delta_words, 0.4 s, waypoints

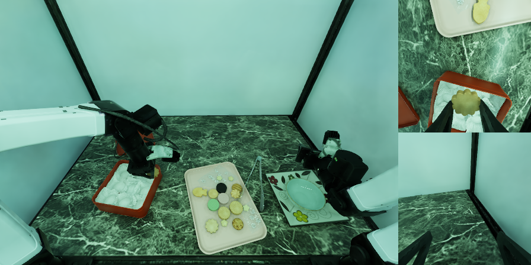R 436 457 438, 24 15 96, 97 2 -25, 94. L -165 459 338, 15 99 7, 10 6 -99, 40. Camera 580, 0 65 76, 100 1 0

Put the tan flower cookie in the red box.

R right 0 L left 41 down 14 near 11 tipnear 4 cw 5 tipleft 2 close 11
